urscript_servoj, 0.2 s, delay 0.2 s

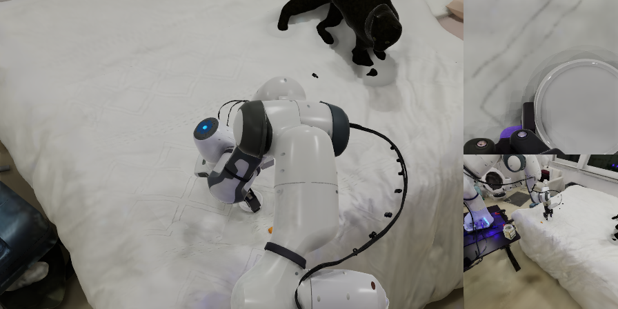R joints -25 54 11 -98 -60 146 -63, 625 -199 14, 4 -37 -93, -100 -10 -1, 67. Camera -607 420 1454, 67 -31 -68, -42 -91 0
servoj([-0.4306, 0.9497, 0.1955, -1.7069, -1.0423, 2.5399, -1.0951])
rq_move(60)

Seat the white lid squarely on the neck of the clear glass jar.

servoj([-0.4567, 0.8012, 0.2248, -1.8193, -0.9834, 2.4972, -1.1016])
rq_move(176)
